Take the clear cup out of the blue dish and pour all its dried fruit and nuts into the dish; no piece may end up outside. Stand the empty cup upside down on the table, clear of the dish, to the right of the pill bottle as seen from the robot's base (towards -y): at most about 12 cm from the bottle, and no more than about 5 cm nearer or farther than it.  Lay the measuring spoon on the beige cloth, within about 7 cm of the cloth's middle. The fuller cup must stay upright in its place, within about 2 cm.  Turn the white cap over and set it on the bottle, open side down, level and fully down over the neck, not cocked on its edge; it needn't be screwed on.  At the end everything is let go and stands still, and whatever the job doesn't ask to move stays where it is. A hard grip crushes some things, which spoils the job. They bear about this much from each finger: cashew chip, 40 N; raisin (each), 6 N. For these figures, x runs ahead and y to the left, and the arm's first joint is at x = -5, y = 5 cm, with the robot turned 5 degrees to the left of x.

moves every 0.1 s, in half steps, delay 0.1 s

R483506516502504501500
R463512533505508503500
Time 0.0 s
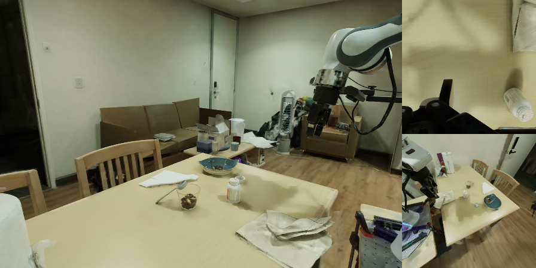C514 R597551446480598494434481428087e684461358

R428528563510520503500
R399544586514528503500
R378560602517536502500
R368572613518540500500
R365582618521544499494
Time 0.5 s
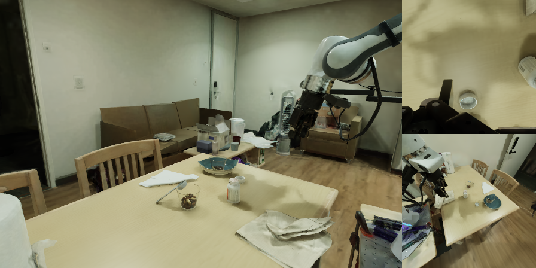C514 R585556457476597507424485436087e674456367

R364590620521546497494
R366600621521548497492
R373608624523548494500
R388610621522544496495
R418584593515532496500
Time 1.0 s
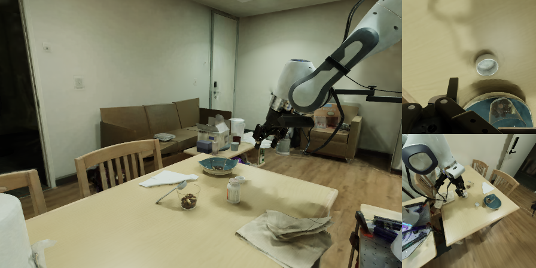C514 R563572476482595527409495459078e645451387

R422586589514530498500
R435580581513528500500
R441580578515526501500
R454574564511518501500
R463564551509510500500
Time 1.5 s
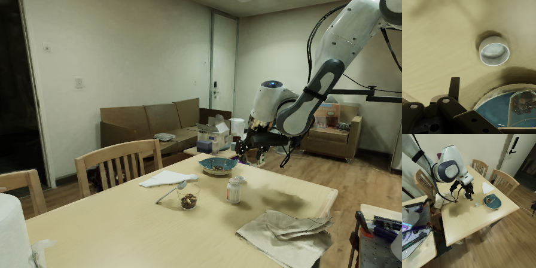C514 R552588488491592537403500477076e626457404

R472538538506504501500
R479516528505502503500
R486500520
R490492515
R492492512
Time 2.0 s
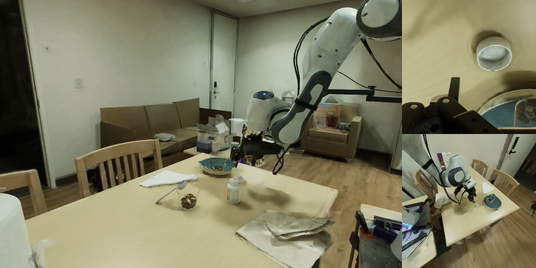C514 R549596492492592539402500480076e618462410

R492494512
R494496508
R496498504
R496500503
hold
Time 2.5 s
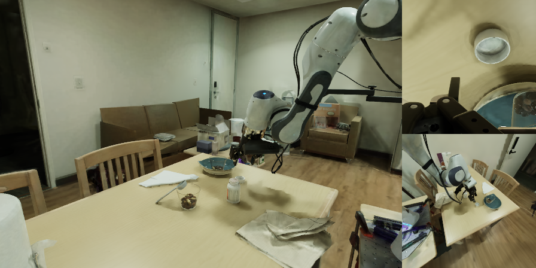C514 R548594493491591541402500480076e618462410

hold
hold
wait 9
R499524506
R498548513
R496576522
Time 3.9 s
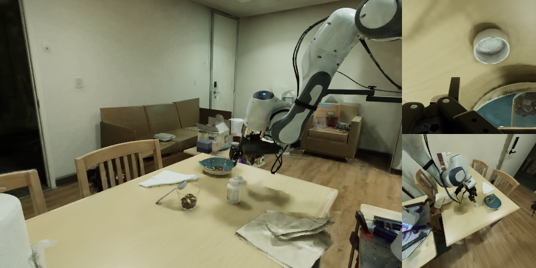C514 R548596494491591541402499480076e617463411

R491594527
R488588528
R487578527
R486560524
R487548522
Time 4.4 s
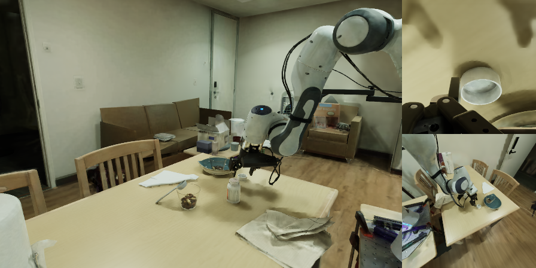C514 R548610497491591540402499480076e609471417

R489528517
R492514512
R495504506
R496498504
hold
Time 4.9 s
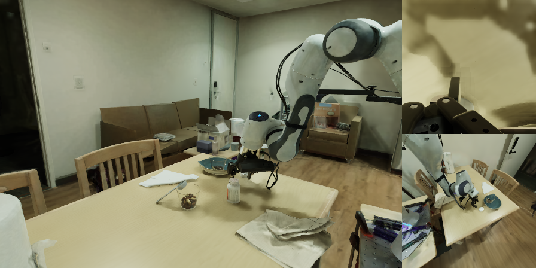C514 R547615499491591540402500480076e605475419

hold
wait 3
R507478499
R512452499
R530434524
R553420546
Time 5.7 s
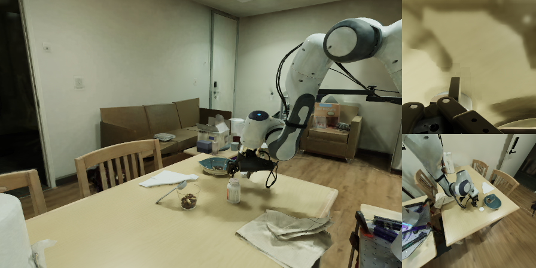C514 R546613500491591541402499480076e606475419

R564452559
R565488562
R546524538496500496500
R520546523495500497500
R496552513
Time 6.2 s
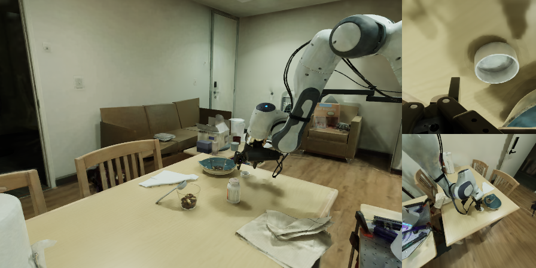C514 R556607512492590543402500481076e612473422

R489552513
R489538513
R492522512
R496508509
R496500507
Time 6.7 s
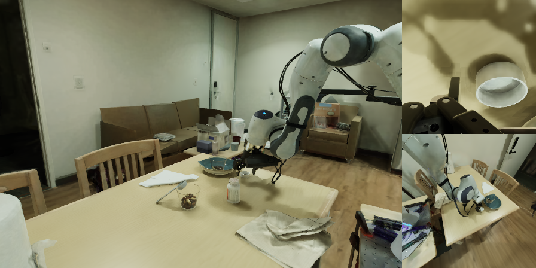C514 R555615513492591541402501480076e609477426

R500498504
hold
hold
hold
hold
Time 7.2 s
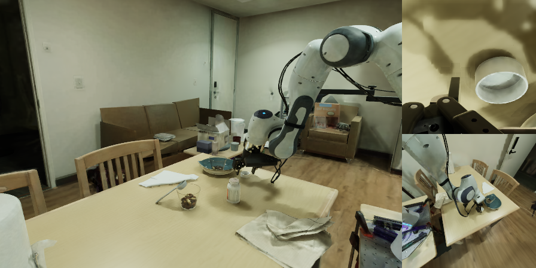C514 R555615514492591541402500481076e609478426

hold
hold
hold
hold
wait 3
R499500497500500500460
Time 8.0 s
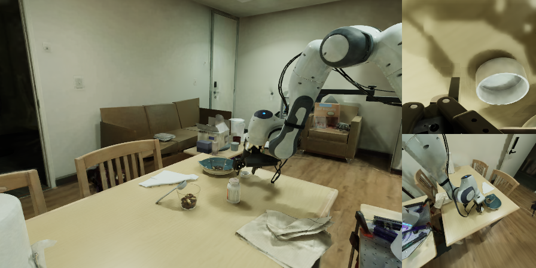C514 R555615514491591541402500480076e609478426

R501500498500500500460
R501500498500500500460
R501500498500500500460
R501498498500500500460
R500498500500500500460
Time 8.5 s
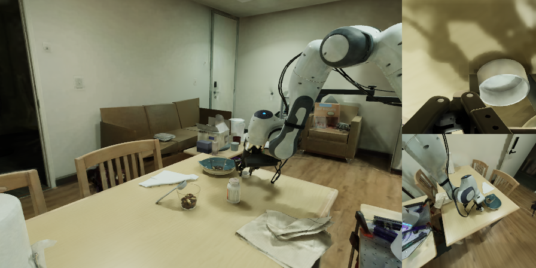C514 R555615514491591541402500480045e609478426

R500498500500500500460
R500498500500500500460
R500498500500500500460
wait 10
R505484498490506497490
R510468498479512496490
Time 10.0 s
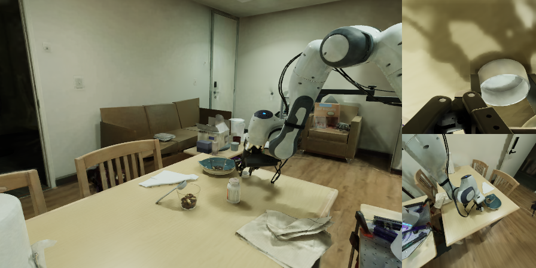C514 R555615514491591540402499480044e610478427

R523458498462522492490
R533450501446528491490
R538454501436532493490
R538462501430536496490
R536476500428538502490
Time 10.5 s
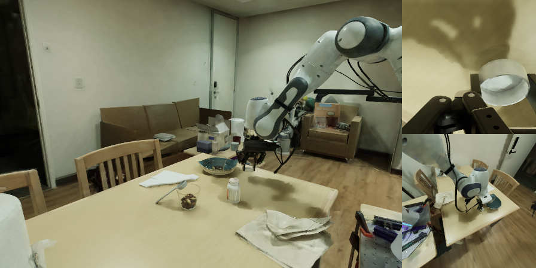C514 R561608513499599513400499497044e622475432

R531488500426540505490
R528502503426540510490
R526512506424540513490
R524518510424540518490
R525520513425542521490
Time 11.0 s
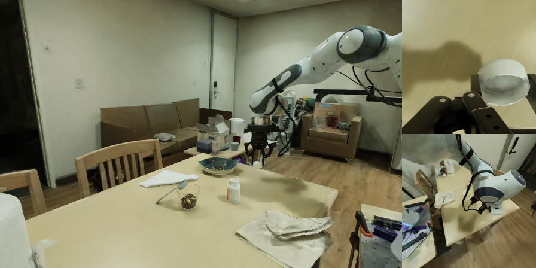C514 R570602510491594468403499523044e631481441

R526522515425542525490
R529524514426542528490
R529528514431540530490
R529532514435538532490
R525536513444534528490
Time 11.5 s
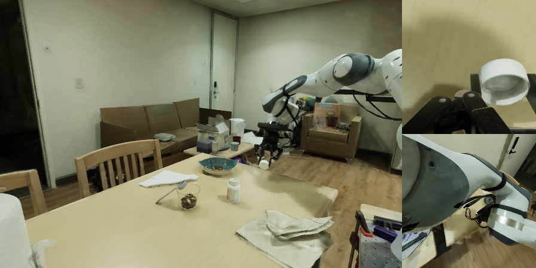C514 R578602510463567436412497548044e641499454

R521538511450528524490
R517542506462520514490
R513546504472514506490
R505548503480506499490
R502548501487502496490
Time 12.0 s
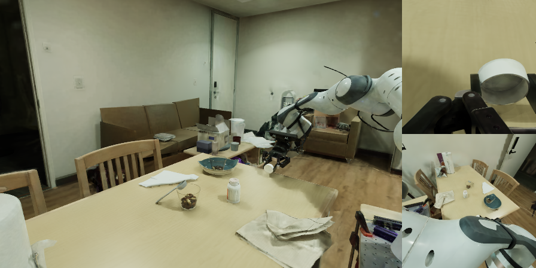C514 R584608511443544431422495562044e650516460

R498536499490500493490
R499528497491500491490
R500520496491500491490
R500516496491498491490
R501516494491498491490
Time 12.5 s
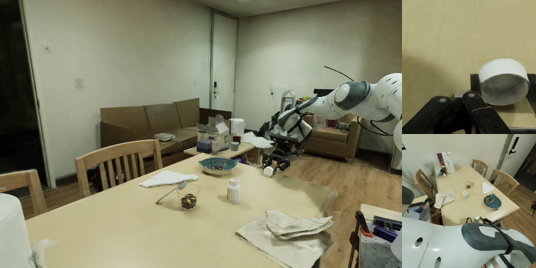C514 R584611512441542431422494563044e650521461

R499518493492498489490
R501520494492500489490
R502518496496498491490
R505512498496498494490
R506510501
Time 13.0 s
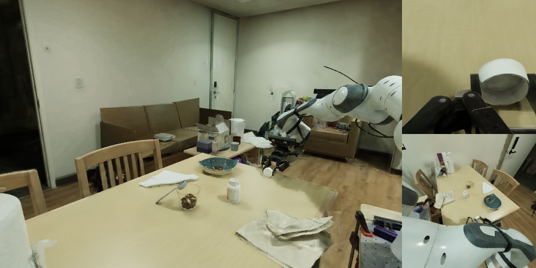C514 R583612511442540429422499563044e649523461

R506510501
R506510501
R507510499
R507510499
R506510501
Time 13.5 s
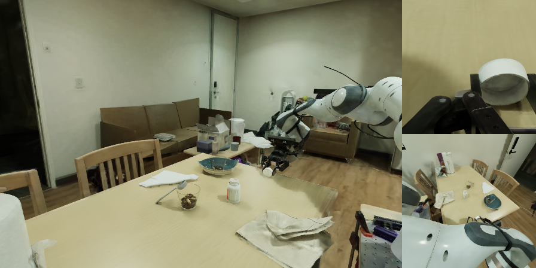C514 R583612511443540428422500562044e648524461

R507510499504500497536
R507508499504500497536
R507508499504500497536
R503506499503500499529
R498500499502500501521
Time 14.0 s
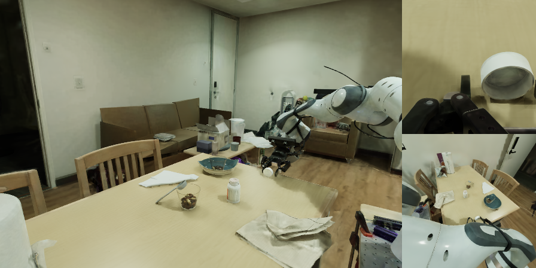C514 R584614511443541428422501562064e648524461

R496498498502500501512
R496496498
R497496496
R497494496
R499494497
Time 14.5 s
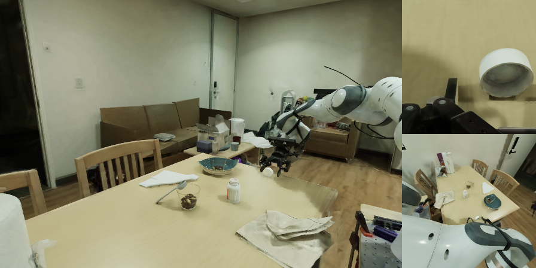C514 R584614511443542429422501563080e648524461

R499492497
R501492498
R501494498
R503494499
R503496499
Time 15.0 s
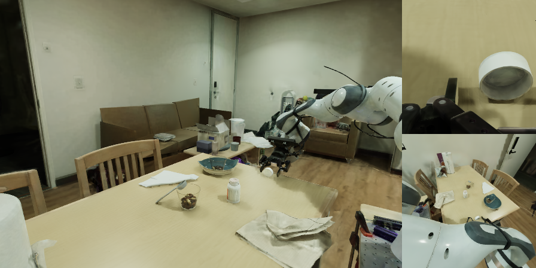C514 R583614511443542429422501562080e648524461

hold
R502490501510500494500
R502482501518500487500
R501472498534500472500
R501464494546498461500
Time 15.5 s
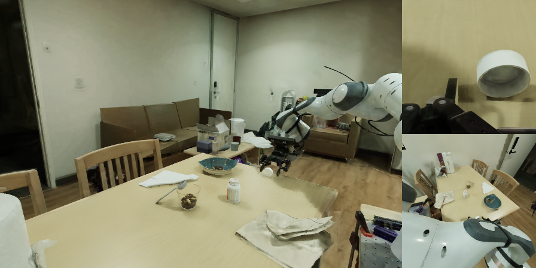C514 R583614513444547432423499563080e647518460

R503462486558496451500
R507464477563496445500
R513470473564498443500
R517476470563502440500
R520482474563504442500
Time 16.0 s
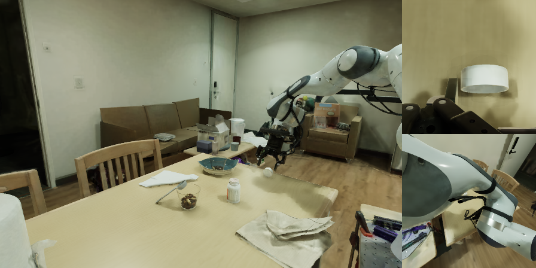C514 R581609515464583457421497561080e640489448

R518484478564506443500
R515486483565506445500
R509488487564506447500
R504490491565506450500
R502492496565506450500
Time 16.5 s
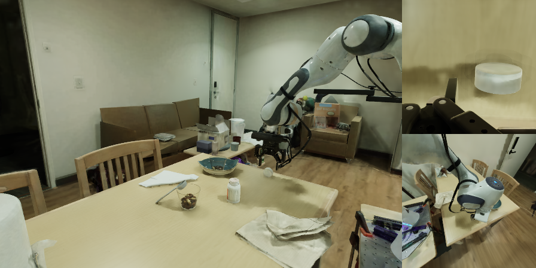C514 R584608512499600498420501560080e627471430

R498494499566506453500
R496496504565506454500
R495498511560506461500
R493500519555506467500
R492504530546506471500
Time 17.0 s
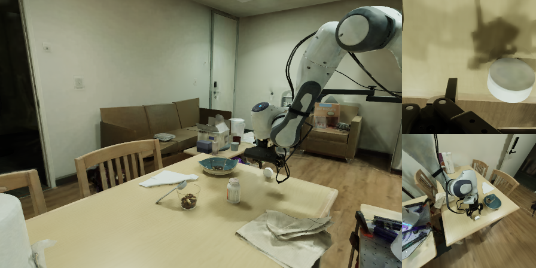C514 R584607508529589536420502560080e612469416

R496506536539506475500
R496504540534506477500
R494504544531506478500
R488510546526504484500
R484518546521504488500
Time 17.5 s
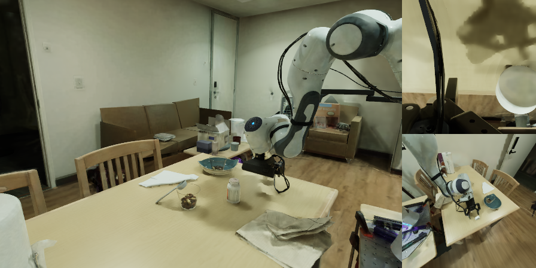C514 R585611506540577550421502561080e602473411

R484512546517504493500
R483502547514504494500
R483492547513502496500
R482486545513502496500
R481486542513502496500
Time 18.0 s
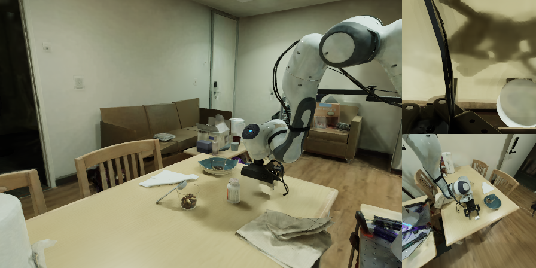C514 R585614507542575551421502561080e598476411

R482486540513502496500
R482490536511502496500
R485492526508500497500
R489496517
R496498509
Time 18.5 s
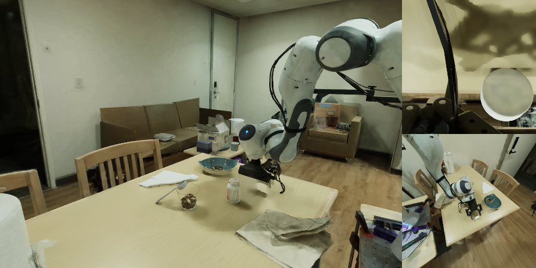C514 R583613511543572555422500562080e596478411

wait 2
R502498496
R503498495
R503498495
R503498495
R503498495
R503498495
R503498495
R503498495
R501498494
R500498496
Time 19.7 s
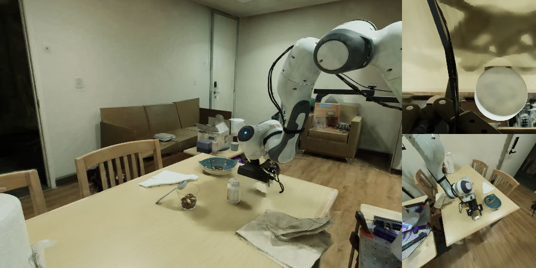C514 R583613512544571555422500562080e595479411

R500496496
R499496497
hold
hold
hold
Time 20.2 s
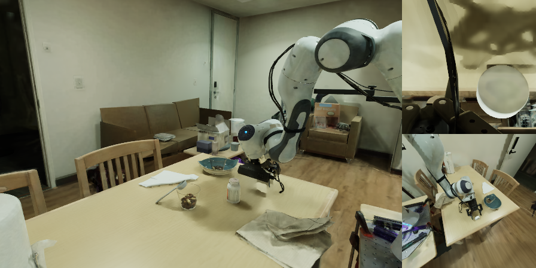C514 R583612512544571555422500562080e596479411

hold
hold
R498502499500500500460
R497502501500500500460
R497502501500500500460
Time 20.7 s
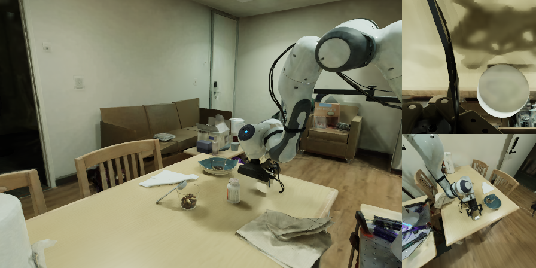C514 R583612512544571555422500562073e596478411

R497502501500500500460
R497502501500500500460
R499502502500500500460
R499502502500500500460
R499502502500500500460
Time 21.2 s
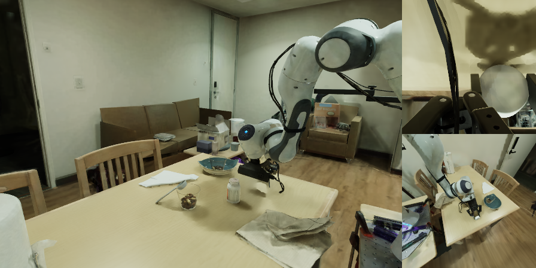C514 R583612512544571555422500562044e596478411

R499502502500500500460
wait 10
R494488495490500506490
R487476489482500513490
R477464475465500530490
R471454463451502540490
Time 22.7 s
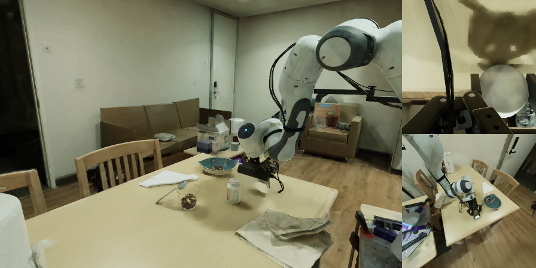C514 R582612511542574552421501562044e598477412

R466448452440502548490
R465444440436500553490
R461448431436498557490
R459456426436498557490
R459464421435498555490
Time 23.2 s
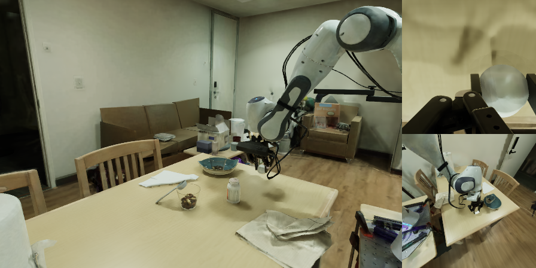C514 R573605505515597519422500563044e615468418

R456468418434498552490
R451470420434498552490
R444470425434498552490
R440472428433500554490
R436476432433500554490
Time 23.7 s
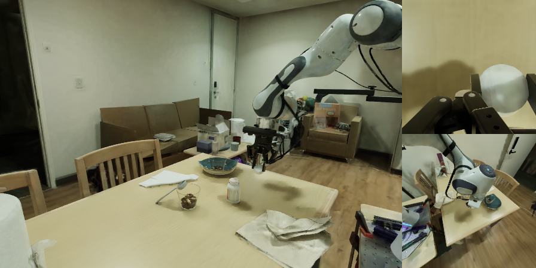C514 R565600491482596477422500562044e626467423

R431484437430500555490
R428488437430500555490
R428490442433502554490
R429490445434502552490
R435490452441502547490
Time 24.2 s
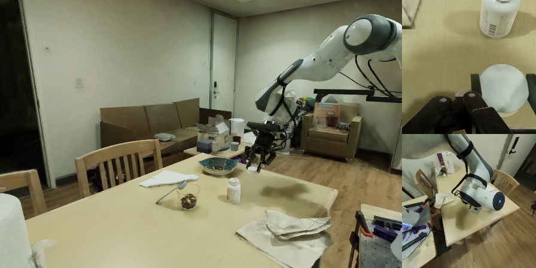C514 R555595477455568442421500562044e630473434

R440490459448502541490
R446492464460502531490
R452492467469502522490
R464492478479502514490
R477490488487502509490
